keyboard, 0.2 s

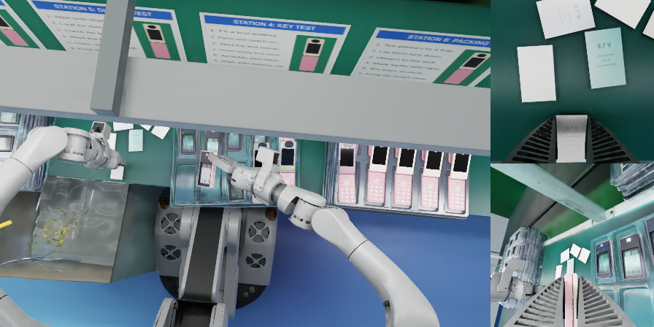R -92 1128 192, -72 51 46, 60 80 5, 16. L -436 1301 203, 0 100 2, 100 0 -10, 38. Camera 1328, 0 99 15, 100 0 0

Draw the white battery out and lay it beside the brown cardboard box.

R> x16 L> f4 x5
